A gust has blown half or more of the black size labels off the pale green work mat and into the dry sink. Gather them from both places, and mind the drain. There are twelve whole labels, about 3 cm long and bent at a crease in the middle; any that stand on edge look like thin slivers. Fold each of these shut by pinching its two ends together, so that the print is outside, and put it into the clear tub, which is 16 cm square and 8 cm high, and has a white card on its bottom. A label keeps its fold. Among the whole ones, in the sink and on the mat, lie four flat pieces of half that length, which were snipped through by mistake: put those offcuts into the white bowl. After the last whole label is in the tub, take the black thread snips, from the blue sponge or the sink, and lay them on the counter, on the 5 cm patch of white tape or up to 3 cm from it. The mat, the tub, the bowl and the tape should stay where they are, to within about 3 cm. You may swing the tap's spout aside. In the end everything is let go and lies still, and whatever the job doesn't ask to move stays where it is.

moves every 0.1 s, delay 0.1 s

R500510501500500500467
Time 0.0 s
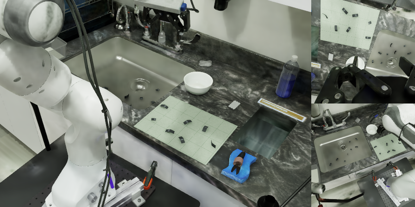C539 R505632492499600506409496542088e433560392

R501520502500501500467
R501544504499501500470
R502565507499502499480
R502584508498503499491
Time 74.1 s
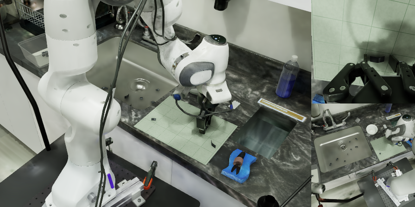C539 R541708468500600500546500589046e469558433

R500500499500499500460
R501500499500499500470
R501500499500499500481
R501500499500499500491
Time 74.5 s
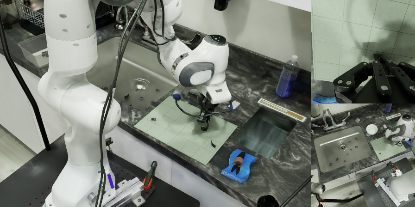C539 R541708468500600500546500589008e469558433

R501500499500499500495
R501500499500499500495
R501500499500500500495
hold
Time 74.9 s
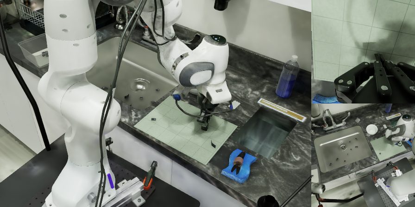C539 R541708468500600500546500589006e469558432

hold
hold
hold
R500500501
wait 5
R500491501
R500483501
R490470508499498501495
R480460515499497501495
R460463531498494502495
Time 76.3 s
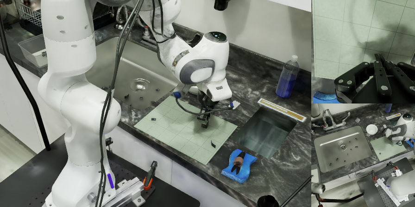C539 R540703470500600500543500590006e466557429

R443470545498491502495
R429480553498488503495
R424487555497487503495
R424491554497486503495
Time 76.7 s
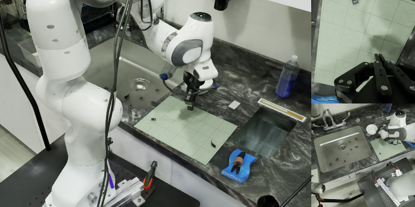C539 R526695484497600501533500594006e459555424

R426491554497485504495
R427491554497484504495
R428491556498484505495
R430490558498483505495
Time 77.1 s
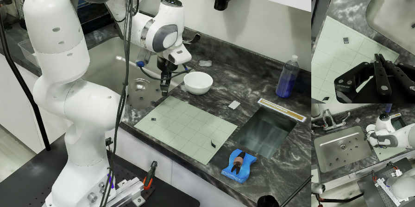C539 R503693501495600499515502599006e454555425

R430490560498483506495
R431492562497482506495
R432495564497480506495
R432497565497479507495
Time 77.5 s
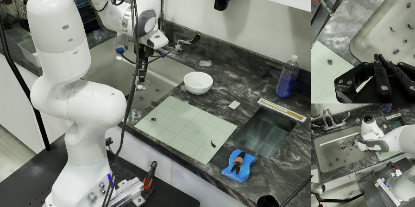C539 R481688518491600498496502600006e452555428

R432499566497479507495
R432500567497479507495
R431500568498478507495
R430501569498478508495
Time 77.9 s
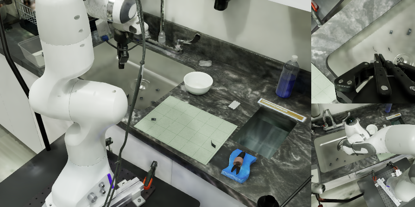C539 R457685538487599496471500596006e451558440

R429501569498479508495
R429501569498479508495
R429501570498480508495
R428502570498481508495
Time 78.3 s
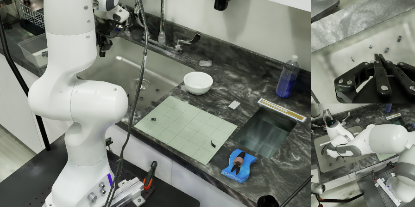C539 R439682554483598494454497588006e449562452

R428502571499481508495
R428503571499482508495
R429503572499483507495
R425505563499484506495
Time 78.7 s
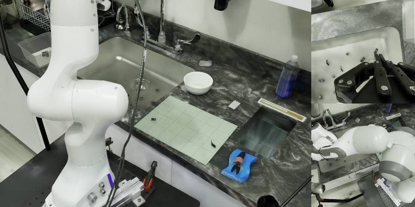C539 R414679574477597492436491576006e446572468

R422506556499484505495
R419516542499487504495
R417523532499489503495
R431540523498493501495
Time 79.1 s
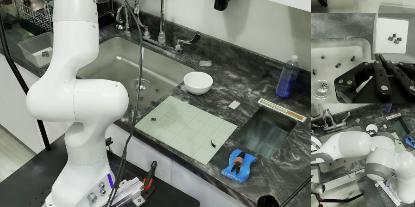C539 R388679586472596490426485565006e439584480

R444552518498497500495
R464557515
R478557515498503499495
R489547515499504499495
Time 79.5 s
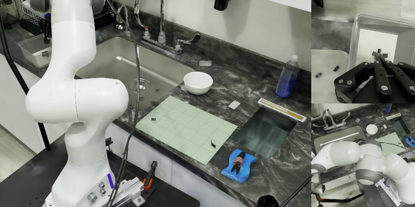C539 R373689587472595488422485561006e433594486

R494537514499504499495
R498524512499504499514
R501515510500504498513
R502510509500504498512
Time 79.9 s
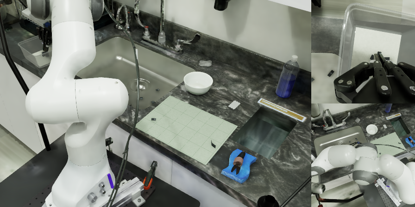C539 R370698589471595487422485561012e431600490

R503509507500504498500
R503510506499504498500
R504511505499504498500
R503510505499503499500
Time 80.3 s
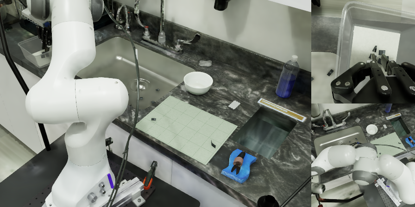C539 R370699590472595488423486562019e431601490

R501508503
R500504502
hold
R501498501
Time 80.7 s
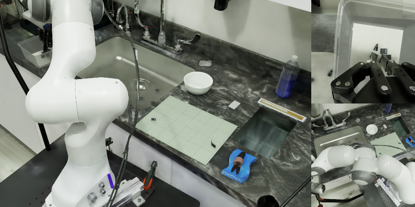C539 R370701591473595488424487564019e431603491

R502497500
R502498499
R501499498
R501499497
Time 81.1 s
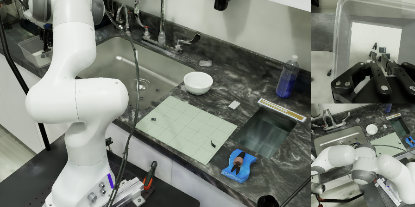C539 R371701591472595488425486564019e431604491

R500500497
R501500497
R501500497
R501500497
R501500497
R501500497
R501500497
R501500498
R501499498
R501499498
R501499499
R501498499
R501498499
R501498499
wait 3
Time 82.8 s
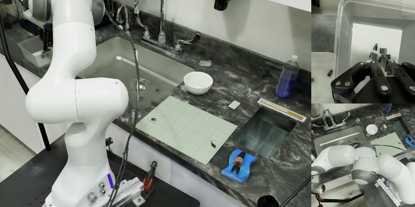C539 R370700591472595488424486564019e431603491

hold
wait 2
R503495501
R505489501
R511477500
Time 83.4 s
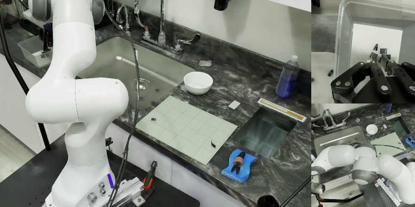C539 R371700590472595488424486564019e431603491

R515466499
R528455497
R538449495
R557457491500501500538
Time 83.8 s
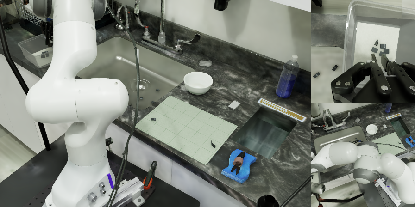C539 R376691591473596488424487564019e434598489

R572467488499502500538
R580484476499504499534
R582496466499505499524
R574504450499506499515
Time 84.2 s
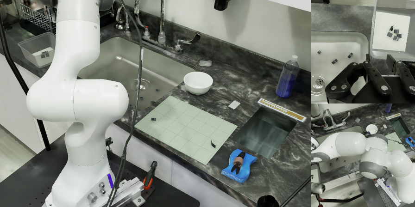C539 R402681588476596488425490565051e443585482

R566507440500507499505
R561507432501508499500
R559505429502508498500
R559503428503509498500
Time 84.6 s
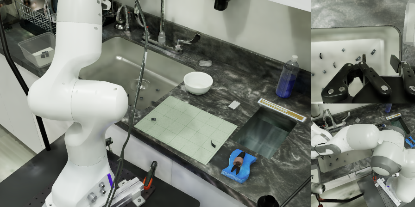C539 R424685570479597486429495570057e450573470

R560502430504509497500
R560502432505509497500
R559502434505509497500
R559501436505509497500
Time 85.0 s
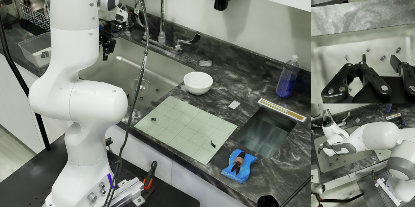C539 R442687551482598487434498575057e452564456

R558501439505509497500
R559501441506509497500
R559501443506509497500
R561500444506509496500
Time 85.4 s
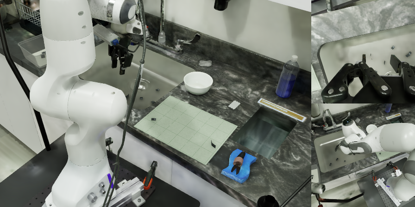C539 R462690530485598488441500581057e452558441

R562500446506509495500
R565500447506508494500
R567500448506508493500
R568500448506507493500
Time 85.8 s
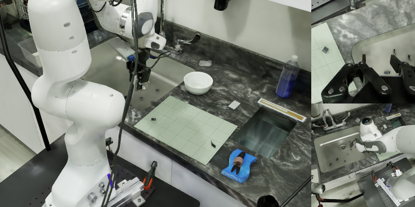C539 R480693509487599491449501586057e451555428

R569499449506507493500
R570499449505507493500
R572499450505507493500
R574499450505506493500
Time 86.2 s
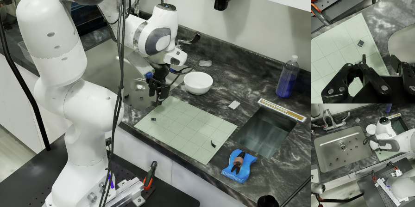C539 R499695489490599494457502590057e451554420

R576500450505506493500
R578500449504506493500
R580500449504506493500
R581501449503505493500
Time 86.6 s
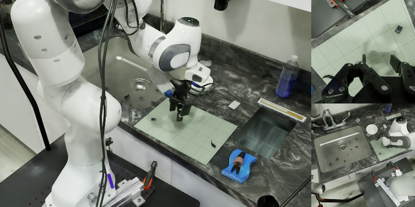C539 R519697468494600498465500594057e453554415

R583503448502504493500
R579508455501503494500
R575513461499502494500
R560517476499501495500
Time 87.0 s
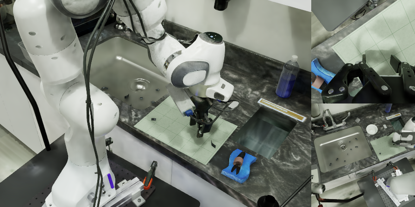C539 R533698453496600501469498595057e456555415

R548521489498500496500
R537515500499500497500
R532509504499500497500
R530502507499500496500
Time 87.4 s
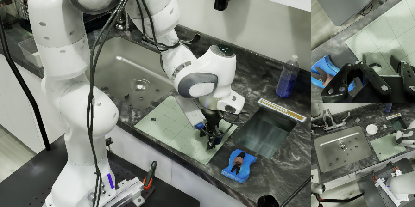C539 R540704446497600500469499595057e463556420

R529498508500500496500
R527496509500500496500
R527496509500500496500
R523497508500500497500
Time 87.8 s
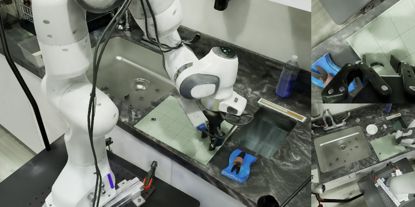C539 R543704447498600500469499595057e466556423

R517499507
R509500504
R503501502
hold
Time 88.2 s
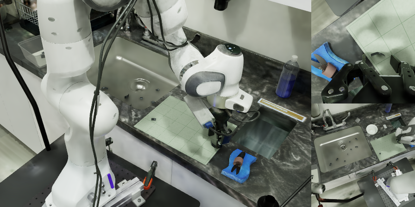C539 R547704448500600499469500595057e468557425

R498499500
R498498500
R498498500
R498498500
R498498500
R498498500
R498498500
R498498500
R498498500
R497498500
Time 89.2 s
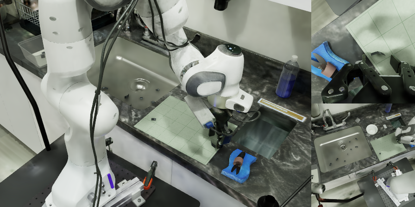C539 R548704448500600499469500595057e468557425

R497499499
R497500499
R497500499
R499500499
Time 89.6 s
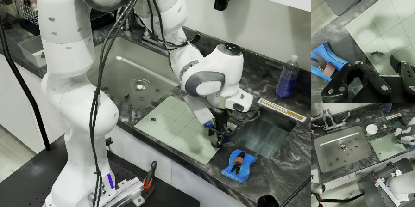C539 R547704448500600500469500595057e467557425

R500500499
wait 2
R499503499500499500500
R497506499500497500500
R497508498
R498510499
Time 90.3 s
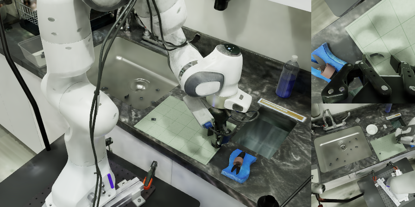C539 R546704448499600500468500595057e467557424

R499509499
R500509499
R501508499
R502507500
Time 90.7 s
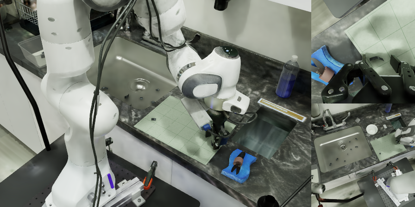C539 R545706448499600501467499594057e467557425

R503506500
R504506500
R504506500
R504506500
R503505500
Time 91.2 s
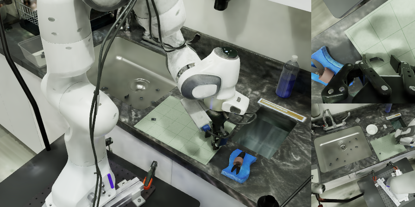C539 R545706448499600501467499594057e468557425

R503504500
R502503501
R502501502
R502499502
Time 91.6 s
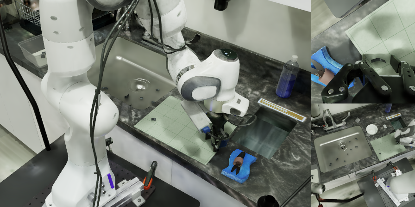C539 R545707447500600500467500594057e469557426

R502498502
R502498502
R501499501
hold
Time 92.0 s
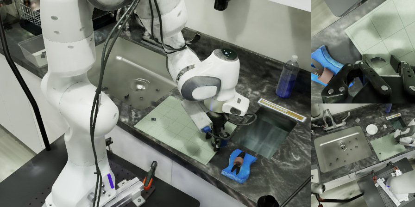C539 R545707448500600500466500594057e469557426

hold
hold
R499500500500500500460
R499500500500500500460
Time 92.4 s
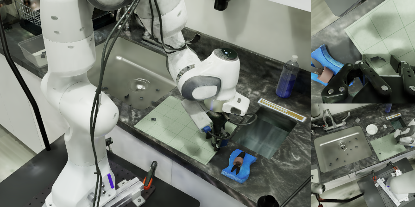C539 R545707448500600500466500594053e469557426

R499500500500500500460
R499500500500500500460
R499500500500500500468
R499500500500500500479
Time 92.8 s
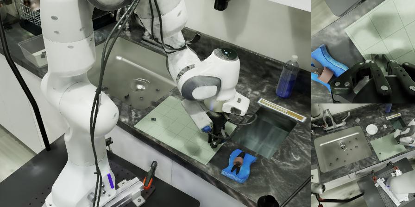C539 R545707448500600500466500594017e469557426

R499500500500500500489
hold
hold
hold
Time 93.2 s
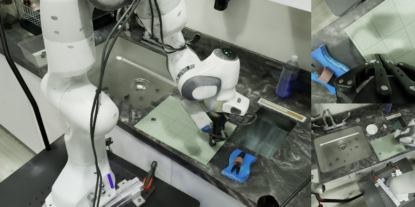C539 R545707448500600500466500594005e468557426

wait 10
R500492500
R499484500
R492470507
R484458514500499501496
R467459532500498501496
R451466547500497501496
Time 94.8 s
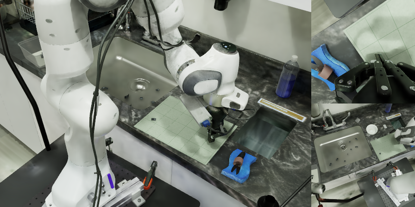C539 R543702450499600499465500594005e465556423

R437476557500495501496
R430484560499494502496
R429487559499494502496
R432487557498494502496
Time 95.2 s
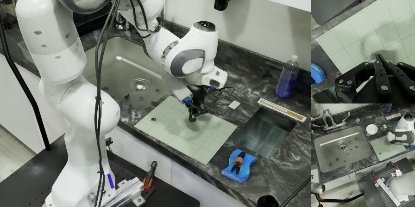C539 R526696468497600499460500591005e455555417

R433487557499494503496
R434487558499494504496
R434488559500494504496
R435487561499493504496
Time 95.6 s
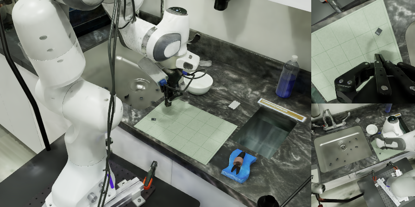C539 R503694489494600497451500587005e451554417

R437487563499493504496
R438487565499493505496
R439490566498493505496
R439492567498493506496
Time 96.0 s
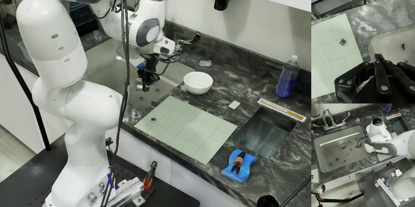C539 R483689507491600497443497582005e449554421

R439494568497492506496
R438495569497492506496
R438496570497492506496
R438496571497492506496
